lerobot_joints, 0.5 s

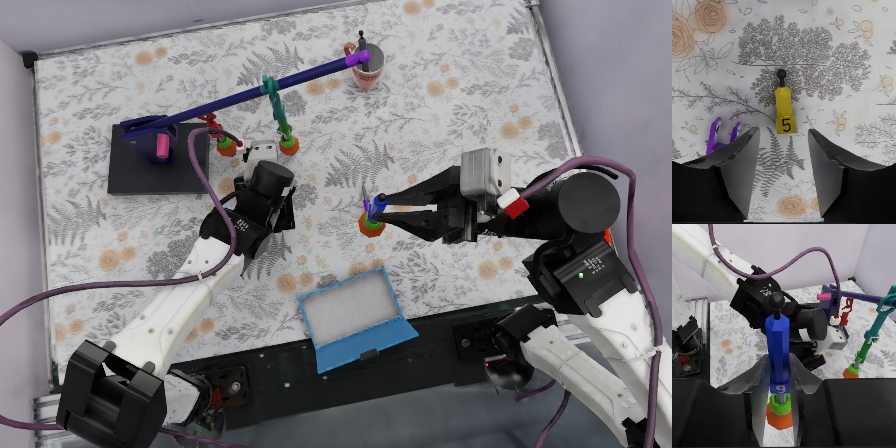R joints 22 56 56 5 -53 4, 219 -65 373, 26 97 4, 97 -26 1, 15. L joints -37 97 64 -30 -13 -28, 314 101 61, 49 -7 -87, -10 -99 3, 41. Camera 116 9 883, 18 -3 -98, -18 -98 0
{"right_j1.pos": 22.0, "right_j2.pos": 55.8, "right_j3.pos": 55.7, "right_j4.pos": 4.7, "right_j5.pos": -53.0, "right_j6.pos": 3.9, "right_grip.pos": 16, "left_j1.pos": -37.1, "left_j2.pos": 97.4, "left_j3.pos": 63.9, "left_j4.pos": -29.8, "left_j5.pos": -13.1, "left_j6.pos": -28.2, "left_grip.pos": 45}

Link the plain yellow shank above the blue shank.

{"right_j1.pos": 22.0, "right_j2.pos": 55.8, "right_j3.pos": 55.7, "right_j4.pos": 4.7, "right_j5.pos": -53.0, "right_j6.pos": 3.9, "right_grip.pos": 0, "left_j1.pos": -36.5, "left_j2.pos": 103.2, "left_j3.pos": 71.2, "left_j4.pos": -34.8, "left_j5.pos": -15.0, "left_j6.pos": -31.7, "left_grip.pos": 45}
